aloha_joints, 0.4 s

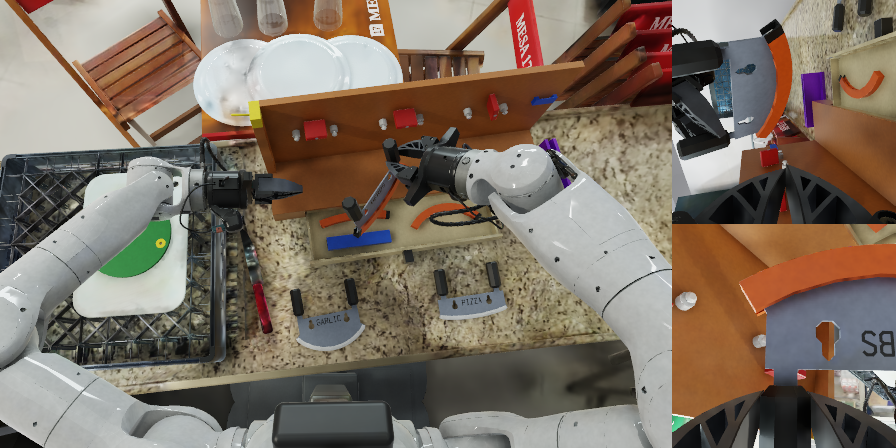R joints 75 -63 -85 -110 -61 0 -30, 477 -109 296, 48 60 -64, -83 55 -10, 24. L joints -23 -33 43 -93 27 -47 35, 440 67 234, 8 -98 -17, 7 17 -98, 10. Camera 137 4 974, 30 -1 -95, 0 -100 1
[-0.400, -0.569, 0.759, -1.623, 0.471, -0.823, 0.611, 0.12, 1.309, -1.107, -1.485, -1.922, -1.070, -0.008, -0.530, 0.27]

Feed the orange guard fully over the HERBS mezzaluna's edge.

[-0.754, -0.814, 1.090, -1.686, -0.465, -0.853, -0.156, 0.23, 1.213, -1.032, -1.501, -2.146, -0.811, 0.201, 0.130, 0.00]
